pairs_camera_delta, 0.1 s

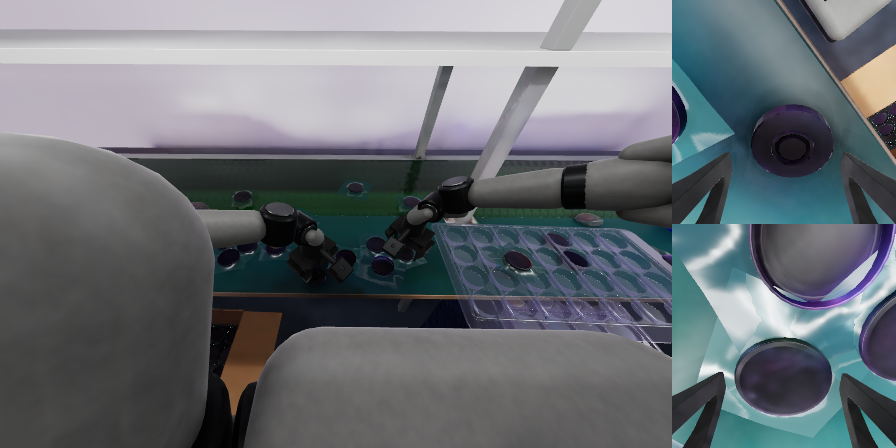R 202 78 636, -1 70 71, -70 -51 49, 75. L -56 123 577, -1 70 71, -65 54 -54, 70. Base. Camera 527, 0 -70 -71

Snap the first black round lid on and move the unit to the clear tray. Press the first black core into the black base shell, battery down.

R: position x=+0 y=+3 z=+2 rotation rx=+0.0 ry=+0.1 rz=+0.0 grip=+1 | L: position x=+1 y=+1 z=+2 rotation rx=+0.1 ry=+0.1 rz=+0.0 grip=+1 | base forward=+0 left=+0 turn_left=+0.0
